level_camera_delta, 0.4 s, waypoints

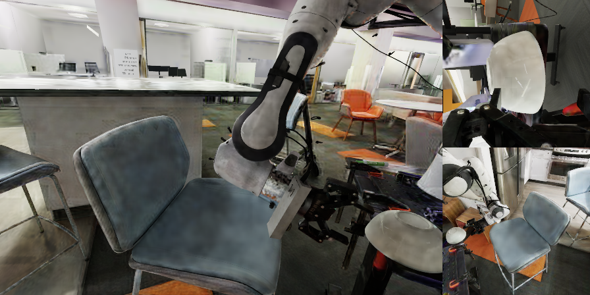R 309 301 367, 89 28 -35, -26 96 10, 89. Camera 485, 2 34 94, 100 -5 0

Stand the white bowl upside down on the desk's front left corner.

R484501508499499497500
